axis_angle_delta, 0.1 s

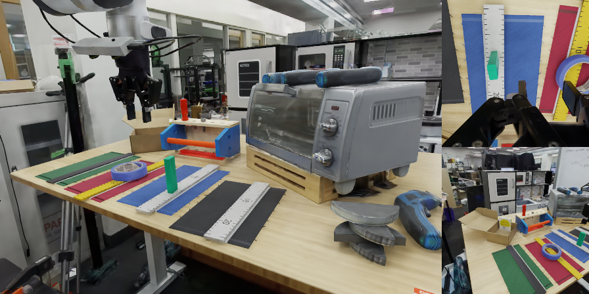R 441 114 200, 5 9 -99, -7 99 9, 41. Camera -16 -410 305, 81 52 -28, 53 -85 -5

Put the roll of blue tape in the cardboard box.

position: 1.6 3.9 -2.1; rotation: -0.21 -0.72 -0.66 5.6; gripper: 4.2
